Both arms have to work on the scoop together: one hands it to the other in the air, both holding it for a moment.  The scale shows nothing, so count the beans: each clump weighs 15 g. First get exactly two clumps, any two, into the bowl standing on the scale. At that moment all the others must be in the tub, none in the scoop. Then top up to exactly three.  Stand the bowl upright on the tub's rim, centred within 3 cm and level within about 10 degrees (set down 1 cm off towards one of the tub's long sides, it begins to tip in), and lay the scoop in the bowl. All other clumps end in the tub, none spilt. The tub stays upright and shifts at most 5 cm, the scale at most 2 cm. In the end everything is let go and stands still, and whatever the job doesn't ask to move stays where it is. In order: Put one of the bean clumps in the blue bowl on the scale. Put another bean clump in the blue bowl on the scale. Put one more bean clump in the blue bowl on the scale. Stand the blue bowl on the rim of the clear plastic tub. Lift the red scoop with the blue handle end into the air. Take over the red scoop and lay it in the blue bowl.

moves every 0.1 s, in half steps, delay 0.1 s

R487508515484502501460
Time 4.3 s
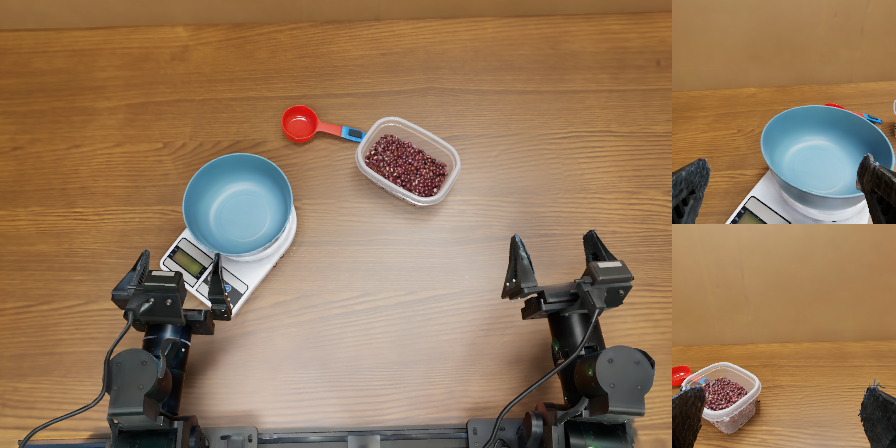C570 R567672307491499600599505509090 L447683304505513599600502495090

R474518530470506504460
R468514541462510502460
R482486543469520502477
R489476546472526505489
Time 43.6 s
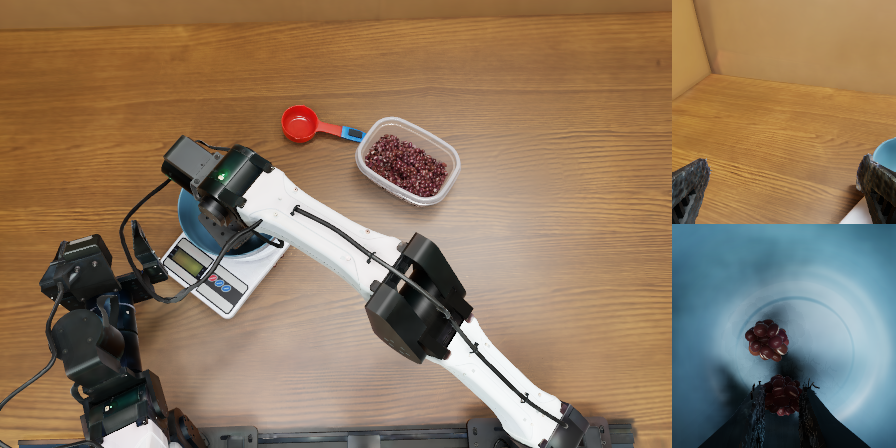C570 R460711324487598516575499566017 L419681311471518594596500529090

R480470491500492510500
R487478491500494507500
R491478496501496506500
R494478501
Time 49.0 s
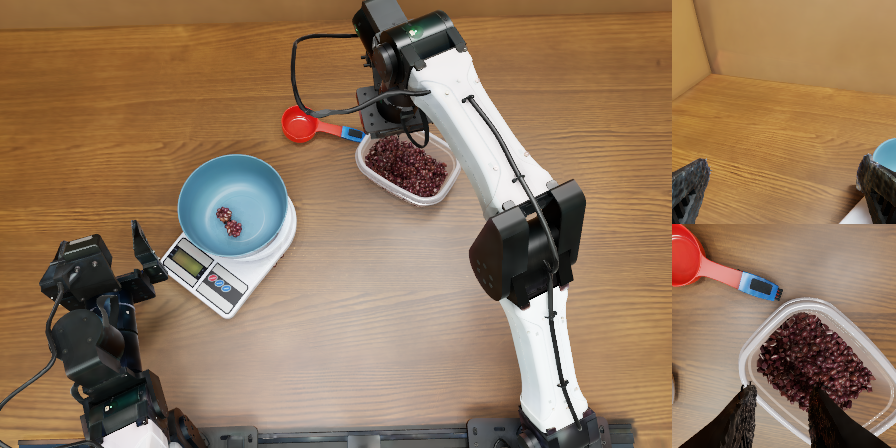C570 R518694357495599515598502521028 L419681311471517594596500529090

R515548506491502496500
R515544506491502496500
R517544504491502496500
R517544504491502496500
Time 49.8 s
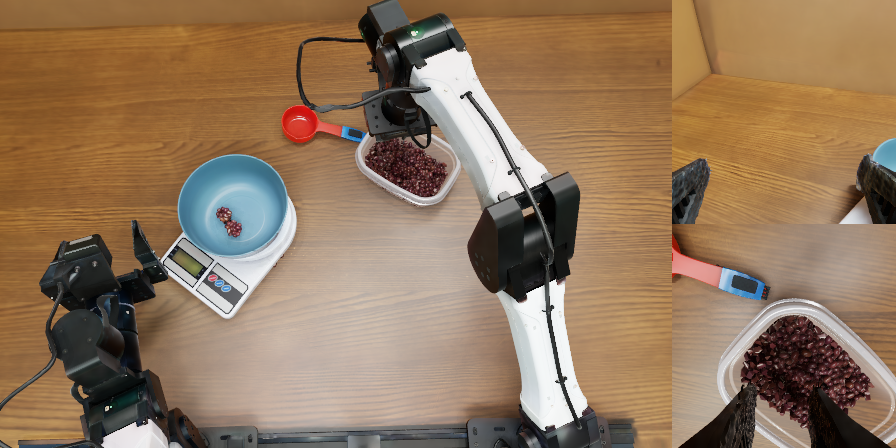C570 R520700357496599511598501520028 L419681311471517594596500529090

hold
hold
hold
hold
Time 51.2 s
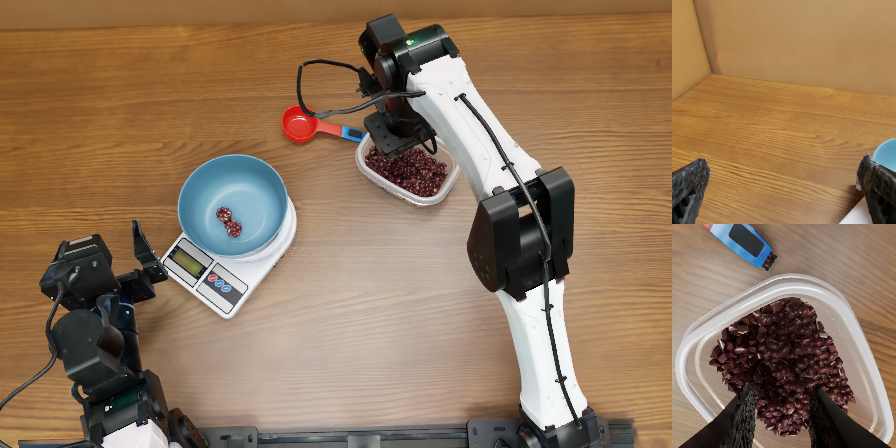C570 R524706354504600504585494552028 L419681311471517594596500529090

R503484485506446482500
R498498489506460487500
R495506494507474493500
R494490498510486497500
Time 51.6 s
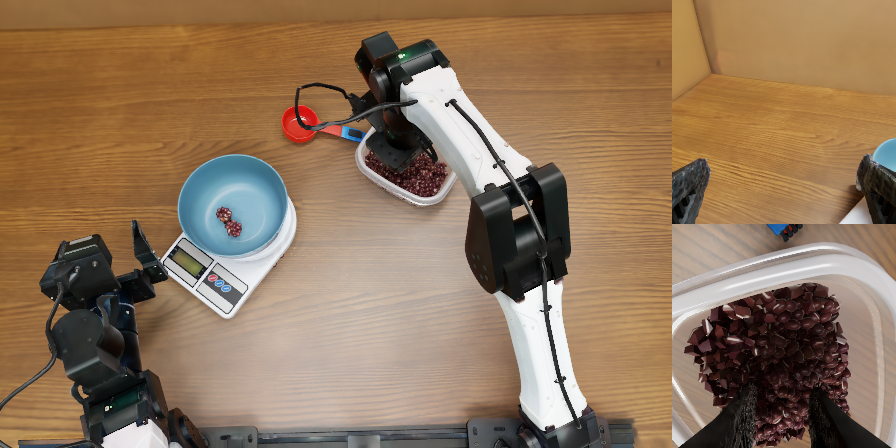C570 R526713351510599503571491569028 L419681311471517594596500529090

R492484497511490498500
R491484499511494498500
R491478499511494498500
R491482499508496499500
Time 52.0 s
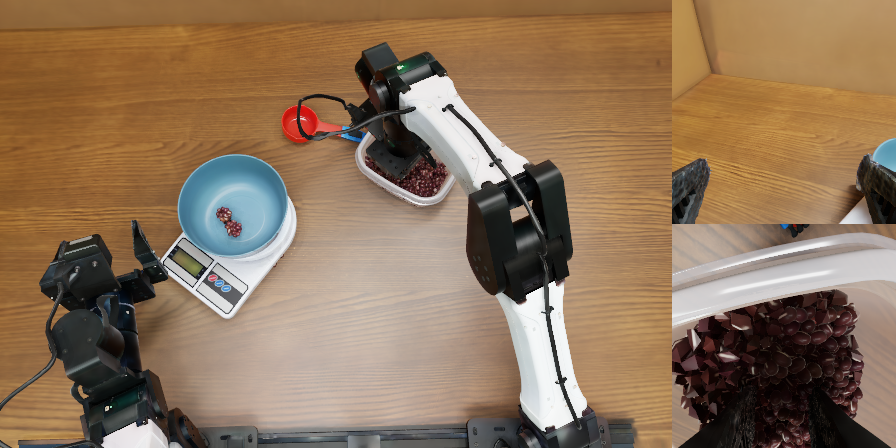C570 R526717351510599504569490572028 L419681311471517594596500529090

R492488497507496497500
R492486497507496497500
R492490497507496497500
R491496496507496497500
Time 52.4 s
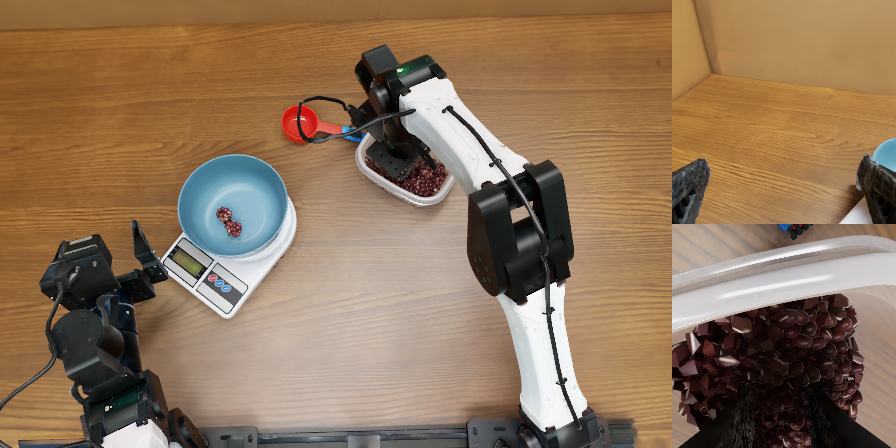C570 R526718352510599505569489572028 L419681311471517594596501529090

R492498494504496498500
R493502493
R494504491
R493508490
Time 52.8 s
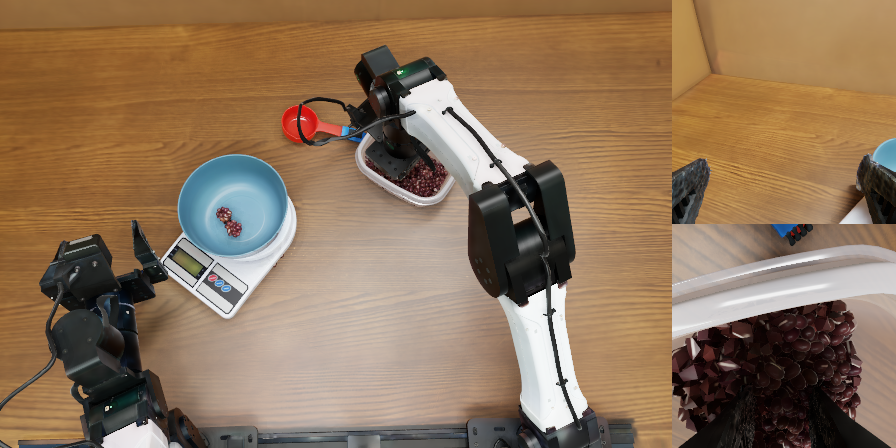C570 R525718352509599507569488572028 L419681311471517594596501529090

R494508488
R494508488
R494508488
R494508488
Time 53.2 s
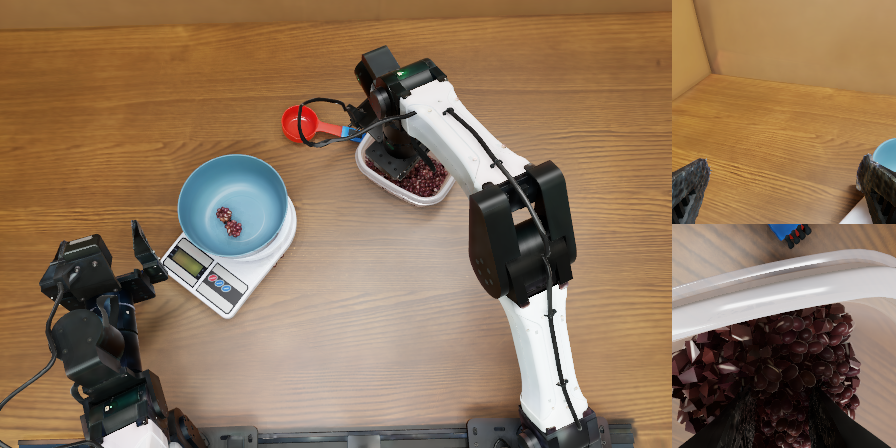C570 R525718352509599508569488572028 L419681311471517594596501529090

R494508488
R494508488
R494508488
R494508488
R494508488501496496495
R494508488499496494495
R493508485498496496494
R490508486497496498494
R493508485497496498494
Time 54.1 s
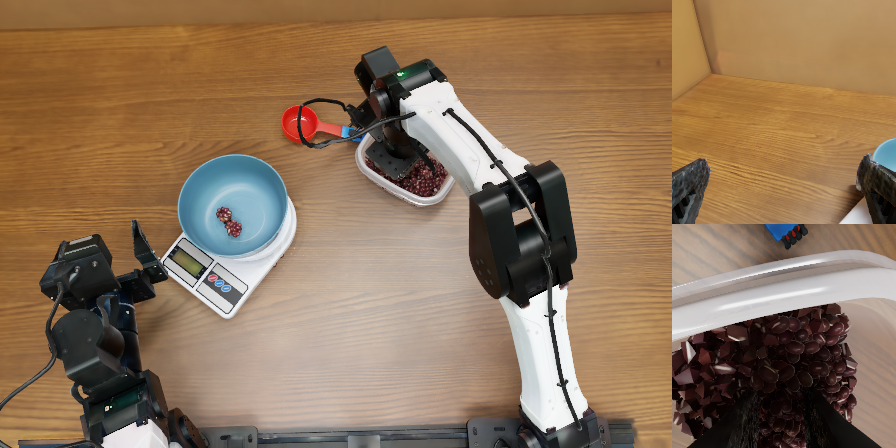C570 R525718353510599509568487572022 L419681311471517594596501529090

R495508487497498498494
R497504490500498497494
R497502490500498497495
R499502492500498497495
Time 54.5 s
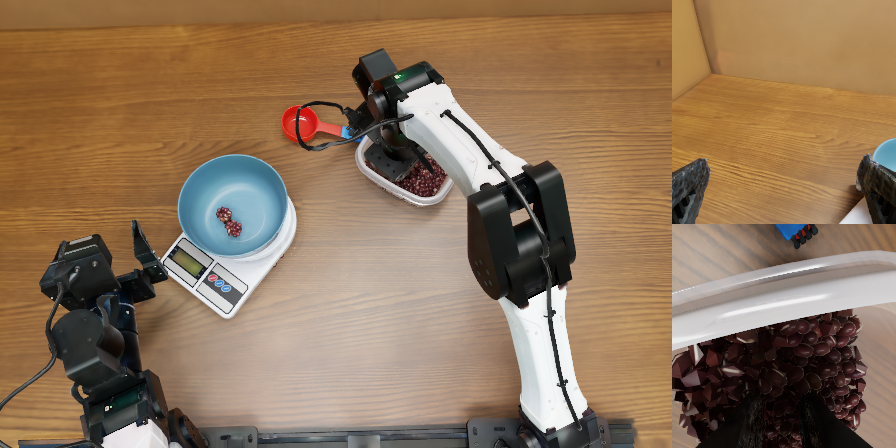C570 R525719352510599509568487572018 L419681311471517594596501529090

R499500492498500499507
R499500492
R499500492
R499500492
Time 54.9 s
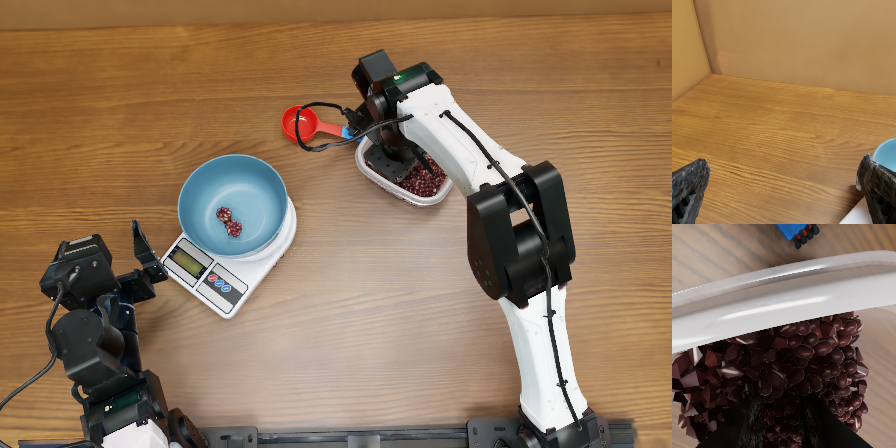C570 R525719352510599509568487572018 L419681311471517594596501529090

R499500492
R499500492
R499500492
R499500492
R498490496
R497482500
R496456502
R497432505
R494392513510498503500
R489362519520498507500
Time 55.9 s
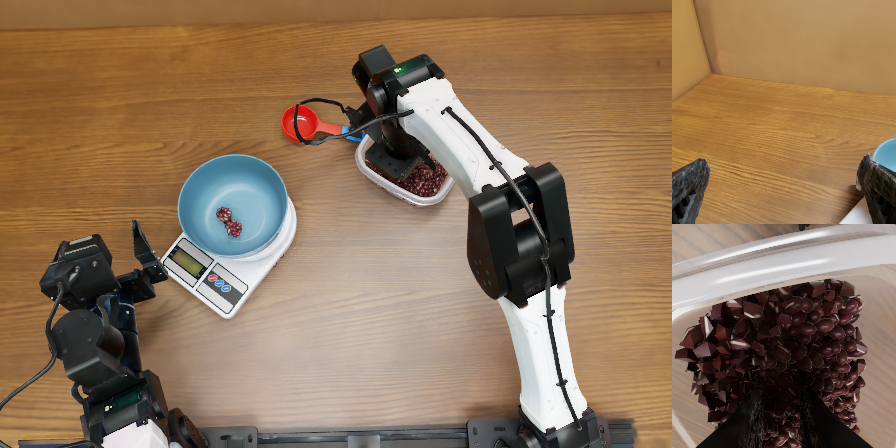C570 R526714350512599505568489573018 L419681311471517594596501529090

R464354506524498515500
R437346495529500521500
R441370493526500518500
R430396485522502521500
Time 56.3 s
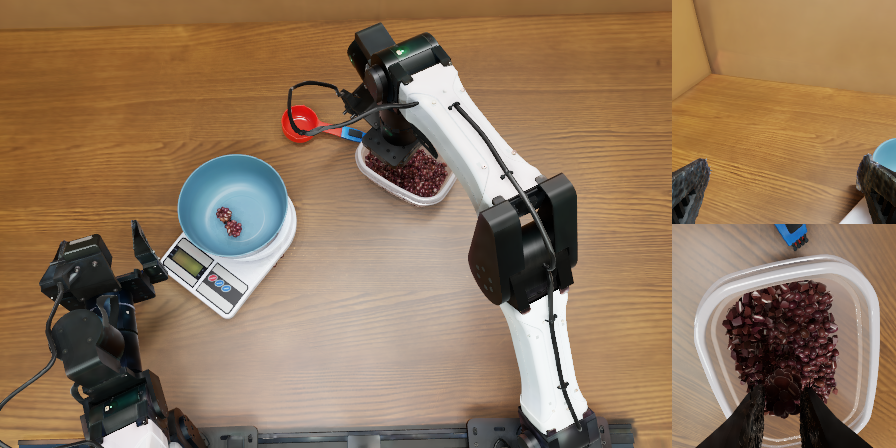C570 R522701350509599510566487574018 L419681311471517594596501529090

R427422475517504522500
R417432465513504524500
R433434470512504521500
R432436469513504524500
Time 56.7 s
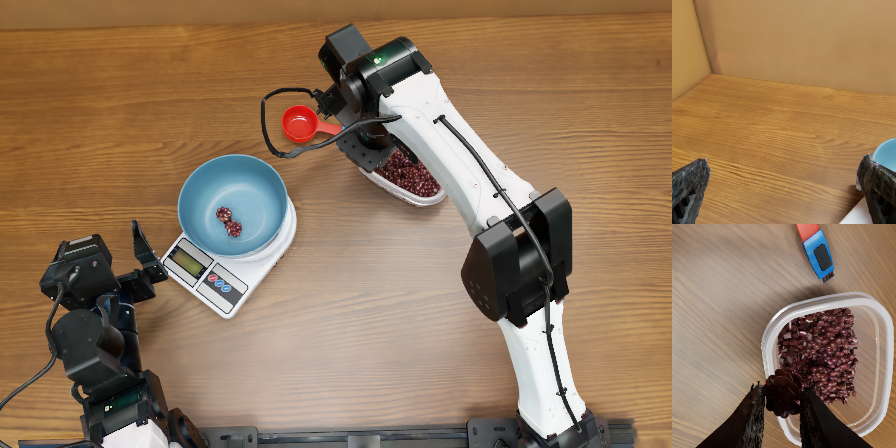C570 R510696345502599514566488575018 L419681311471517594596501529090

R430440468513506524500
R417442461512506525500
R434444465509504521500
R432446464508506520500
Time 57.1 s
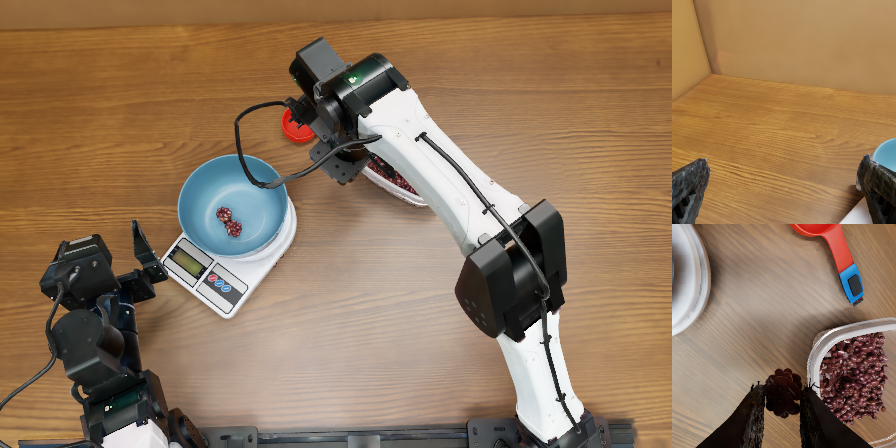C570 R499694340495599516566491575018 L419681311471517594596501529090

R431446466509506521500
R417444461510506524500
R434446465509504521500
R435446464507506522500
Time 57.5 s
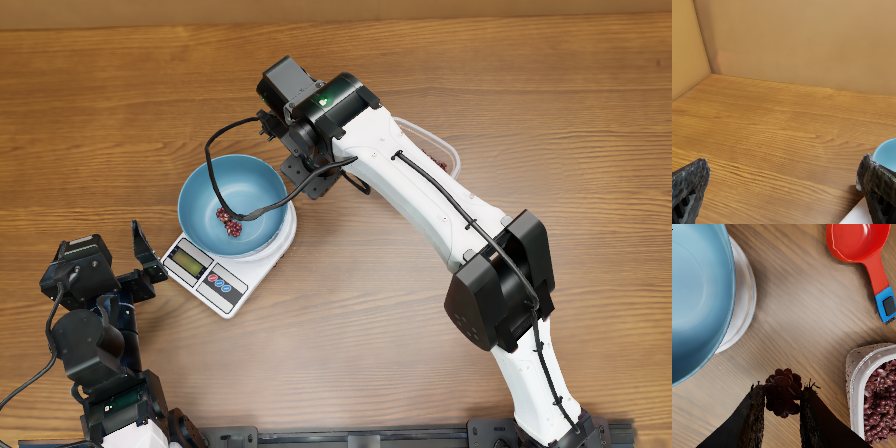C570 R488694335489598518566494575018 L419681311471517594596501529090

R431446466508506523500
R418446459509506526500
R435448467507506522500
R438456463505506521500
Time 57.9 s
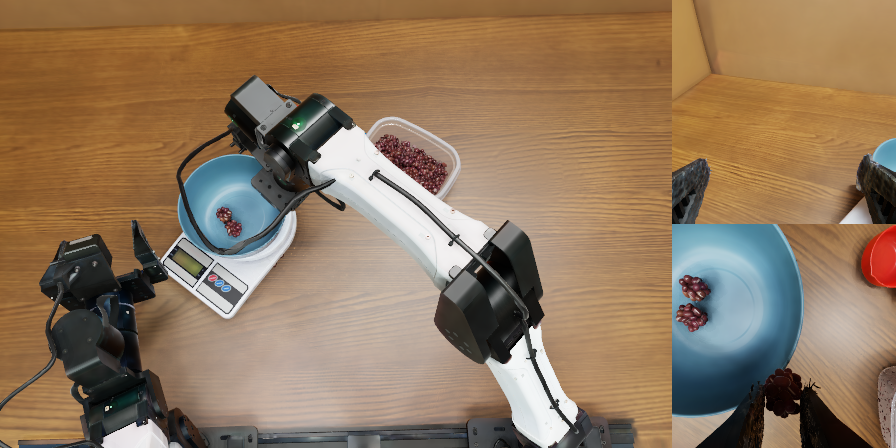C570 R479694331483597520566496575018 L419681311471517594596501529090

R433462467507506525500
R420470461506504526500
R444468461503504520500
R461488472497506510500
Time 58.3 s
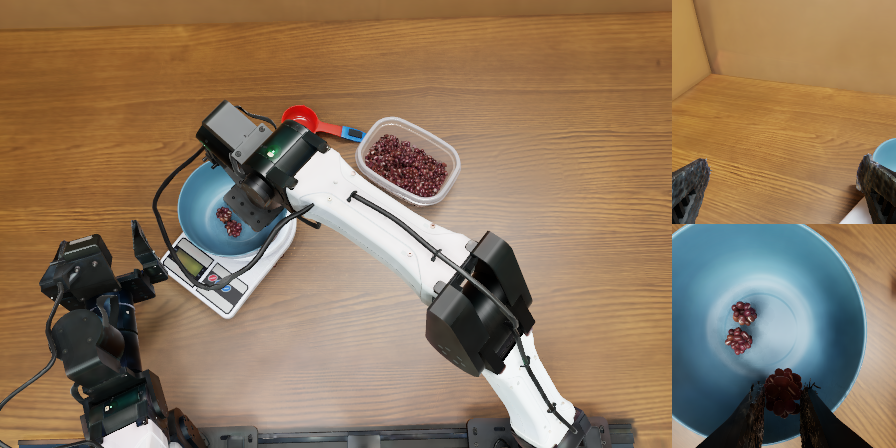C570 R467695325475594522566500575018 L419681311471517594596501529090

R477512484496506502500
R478526489494506498500
R478524489494504498500
R480520493496504499500
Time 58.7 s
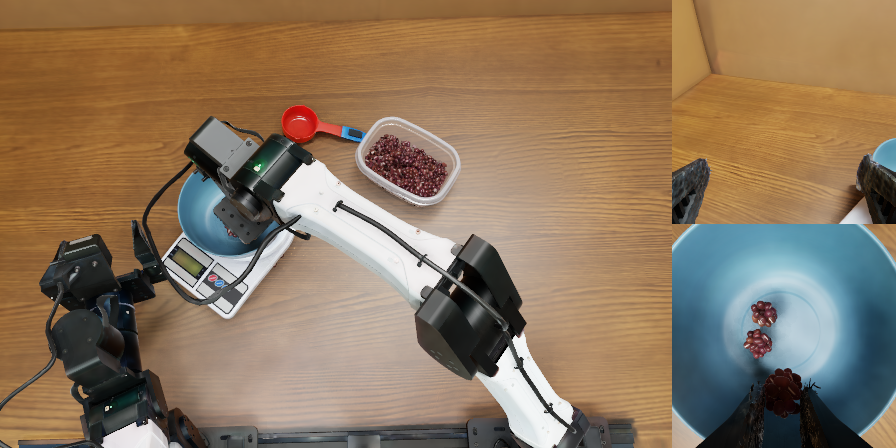C570 R466702323478596518567501574018 L419681311471517594596501529090

R484504498499504502500
R484498501
R484500501500504503500
R483502500
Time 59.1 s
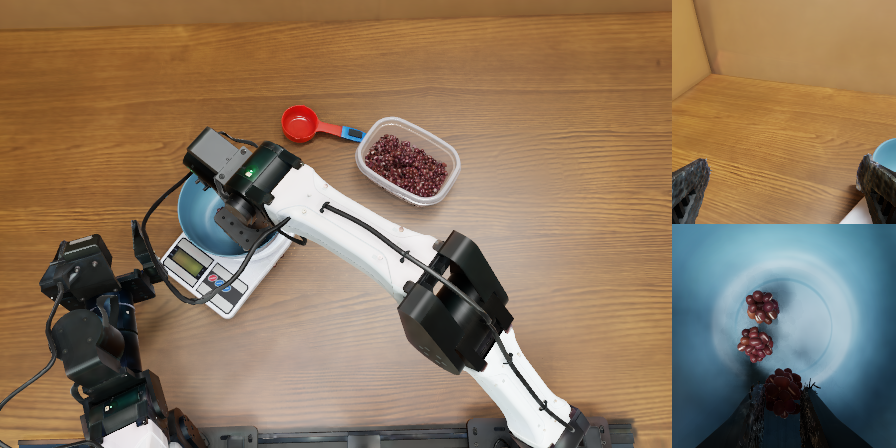C570 R466705323480597516567501574018 L419681311471517594596501529090

R483504500499504502500
R483500500
R483496500500502503500
R483492500
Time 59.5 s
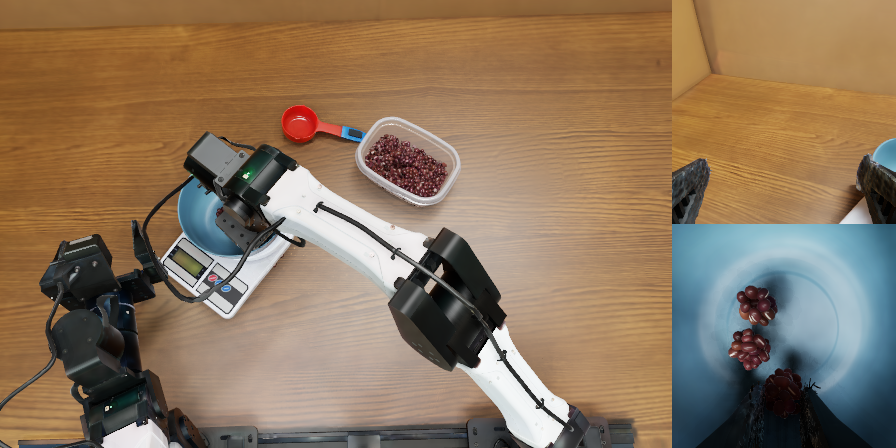C570 R466710323483597514567501574018 L419681311471517594596501529090

R482488502
R482484502504502505500
R482482502504502505500
R482480502503502507500
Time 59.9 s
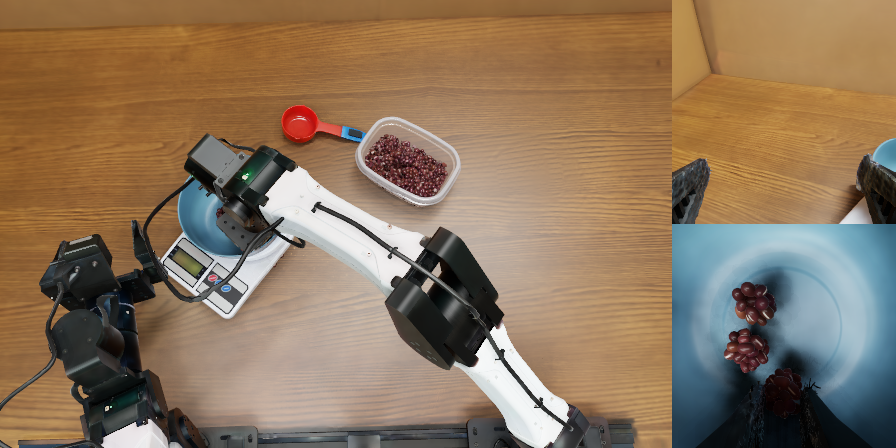C570 R466711323483598514567501574018 L419681311471517594596501529090

R482480502503502507500
R482478502503502507500
R482480502504502505500
R488486499
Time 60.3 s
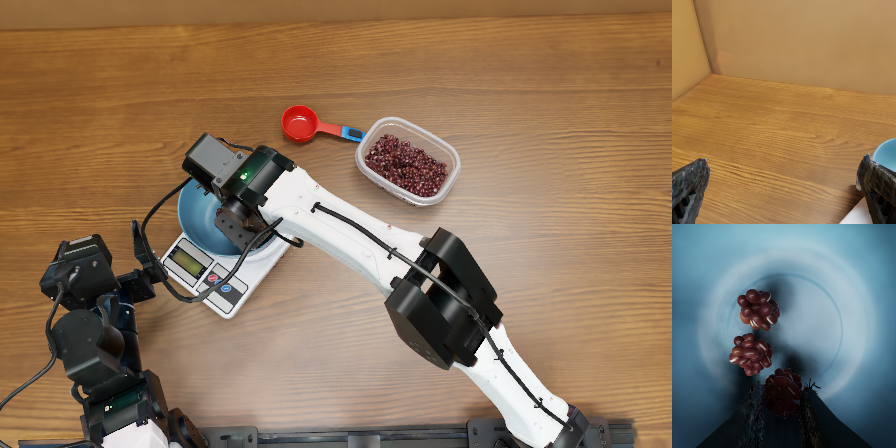C570 R465710323482597515567501574018 L419681311471517594596501529090

R496494499
hold
hold
R504500501
